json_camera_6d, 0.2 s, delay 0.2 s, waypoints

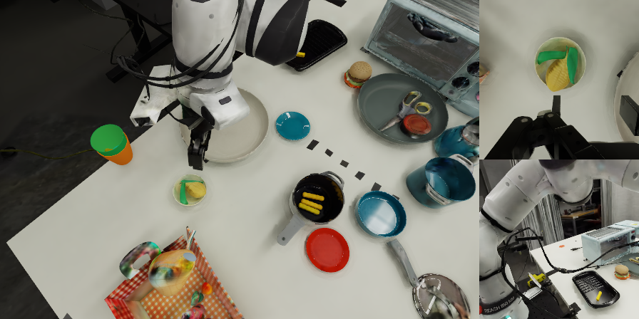R -85 -11 588, -14 58 80, 10 -80 60, 63. Camera 654, 0 -45 -89
{"arm": {"position": [-0.085, -0.011, 0.588], "rotation": [-0.986, -0.159, -0.055, 0.095, -0.796, 0.598], "gripper": 0.063}}

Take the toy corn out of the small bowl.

{"arm": {"position": [-0.094, 0.034, 0.593], "rotation": [-0.988, -0.144, -0.054, 0.085, -0.803, 0.589], "gripper": 0.062}}
